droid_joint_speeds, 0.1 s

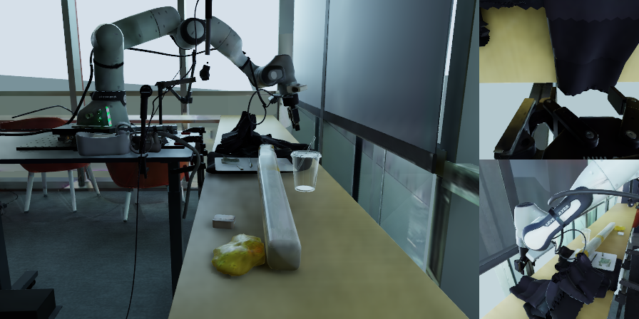R joints 24 70 -7 -58 2 139 19, 777 268 108, 22 1 -98, -2 100 0, 75. Camera 512 -1566 365, 0 98 -22, 100 0 0

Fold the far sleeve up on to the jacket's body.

[0.00, 0.02, 0.00, 0.02, -0.01, -0.01, 0.01, 0.15]
